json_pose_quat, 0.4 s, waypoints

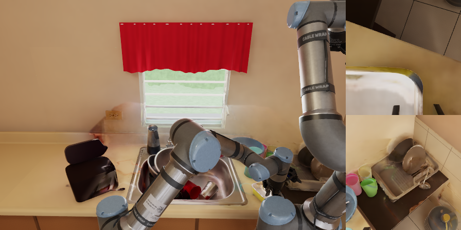R 289 -558 712, 43 -37 -82, -65 -76 0, 87. L 249 -408 40, 21 -6 -97, -92 -36 -18, 35. Camera -640 66 875, 92 2 -40, 2 -100 0
{"right": {"position": [0.289, -0.558, 0.712], "rotation": [0.105, 0.896, -0.328, 0.280], "gripper": 0.087}, "left": {"position": [0.249, -0.408, 0.040], "rotation": [0.037, -0.817, 0.566, -0.106], "gripper": 0.035}}

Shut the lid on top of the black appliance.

{"right": {"rotation": [0.105, 0.896, -0.329, 0.280]}, "left": {"position": [0.248, -0.399, 0.087], "rotation": [0.032, -0.817, 0.565, -0.109]}}
